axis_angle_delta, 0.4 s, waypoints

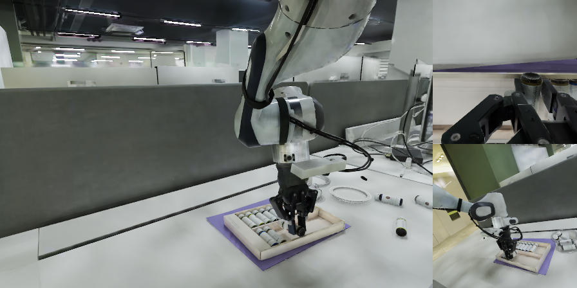R 500 14 49, -21 4 -98, 16 99 0, 22. Camera 145 492 404, 81 -54 -23, -56 -83 -2

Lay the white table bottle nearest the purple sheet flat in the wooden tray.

position: 1.4 0.0 0.1; rotation: -0.05 -1.00 -0.04 1.4; gripper: 0.1
